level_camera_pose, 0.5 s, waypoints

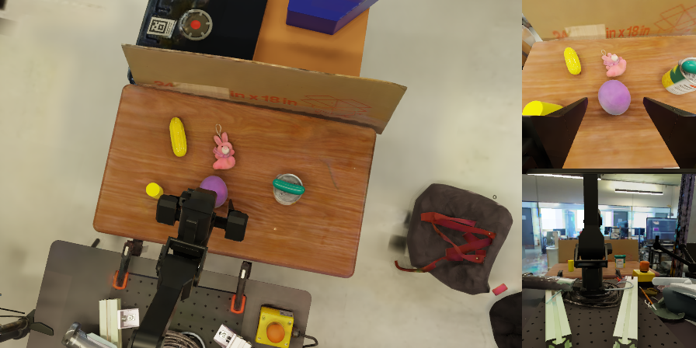R -108 1306 117, 15 76 63, 97 0 -23, 84. Camera 1379, 0 99 13, 100 0 0
R473826279515576563597500477084

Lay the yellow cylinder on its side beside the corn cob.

R470822278506572569600501490060
